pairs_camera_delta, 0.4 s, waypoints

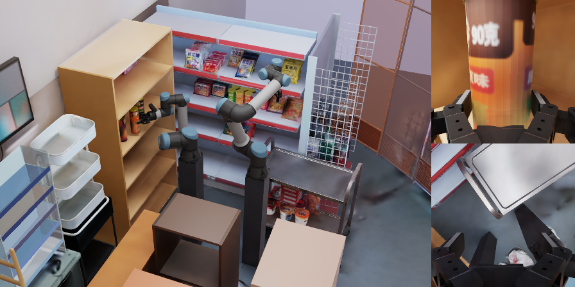R 412 -320 3798, 0 80 60, 47 53 -71, 85. L -595 -172 3982, -87 29 -40, -49 -51 71, 64. Camera 2003, 0 -81 -59

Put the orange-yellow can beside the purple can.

R: position x=+0 y=+0 z=+0 | L: position x=-34 y=-3 z=+11 rotation rx=-0.1 ry=+1.9 rz=+1.4 grip=-10
